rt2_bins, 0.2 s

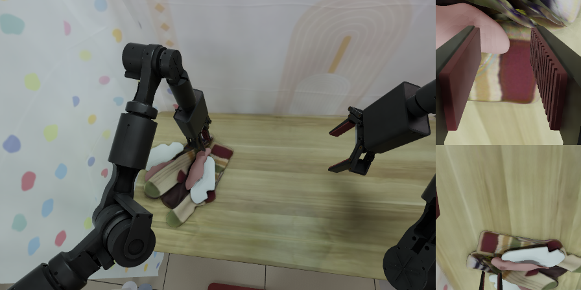R 526 -158 215, 3 35 -94, -100 8 0, 86. L 600 189 75, 2 -1 -100, 96 -27 2, 31. Camera 246 18 807, 42 15 -89, 12 -99 -11

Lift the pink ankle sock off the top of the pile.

0 128 128 128 128 128 128 0 127 126 116 128 128 128 158
